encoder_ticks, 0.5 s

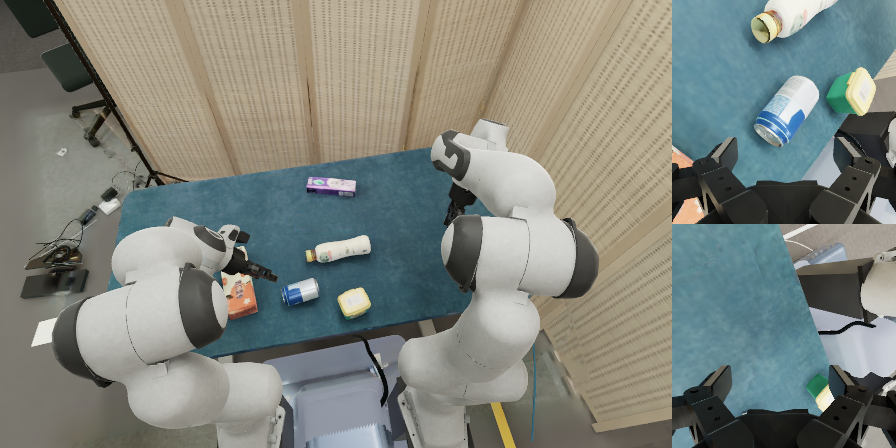R joints -13 3 -5 -125 8 101 46, 408 -350 219, -38 26 -89, -83 32 45, 85. L joints -2 -8 12 -156 -45 126 28, 349 191 140, -7 -61 -79, -46 -68 57, 84. Camera -168 11 1176, 55 -3 -83, -9 -100 -2
1899,2080,1993,629,2134,3197,2575,85,2024,1951,2179,270,1532,3484,2365,84

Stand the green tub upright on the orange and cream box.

1899,2081,1993,629,2134,3197,2575,85,1946,1864,2051,198,1587,3601,2281,84
